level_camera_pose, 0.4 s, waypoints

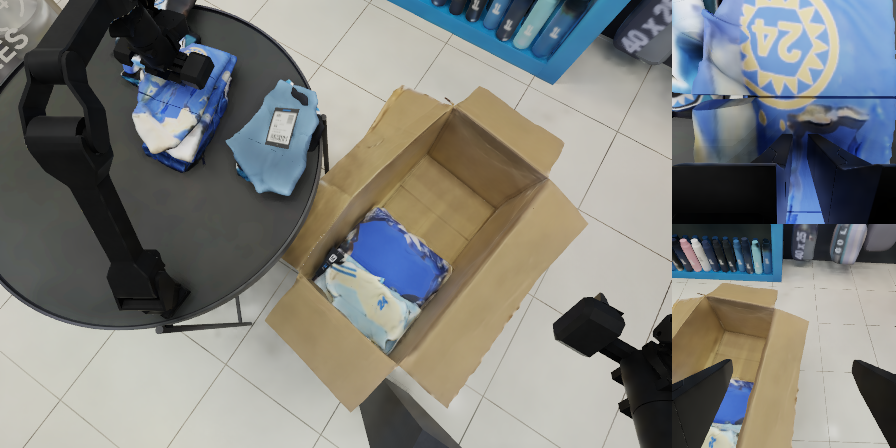R 368 467 0, 42 65 63, 85 -3 -53, 86. L -330 664 489, 4 100 7, 93 -1 -36, 7. Camera 753, 0 97 26, 100 0 0
R592617250542565563585497447086 L417666372504600507593499464007

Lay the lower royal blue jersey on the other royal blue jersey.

L417668372504600507593499464000
